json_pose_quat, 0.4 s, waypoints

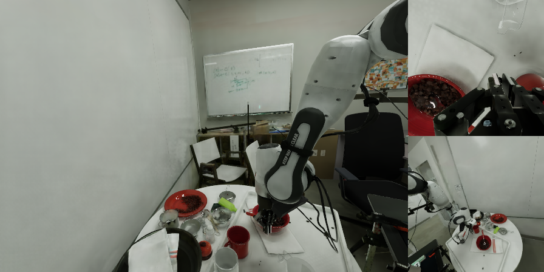R 520 15 113, 0 1 -100, 46 89 1, 7. Camera 394 566 632, 56 -79 -24, -82 -56 -8
{"arm": {"position": [0.520, 0.015, 0.113], "rotation": [0.001, -0.237, -0.972, -0.005], "gripper": 0.007}}

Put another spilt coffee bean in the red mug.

{"arm": {"position": [0.602, 0.058, 0.118], "rotation": [0.002, -0.235, -0.972, 0.001], "gripper": 0.000}}
